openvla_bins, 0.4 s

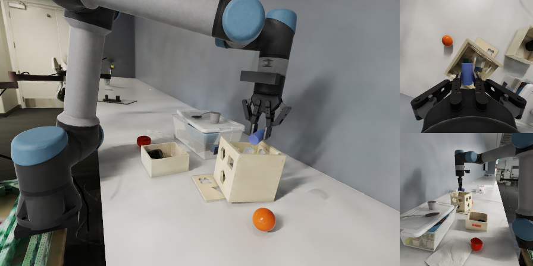R 170 -4 600, -11 96 25, -76 -24 60, 28. Camera 356, 8 -95 -30

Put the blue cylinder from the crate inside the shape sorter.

121 170 141 128 128 128 0
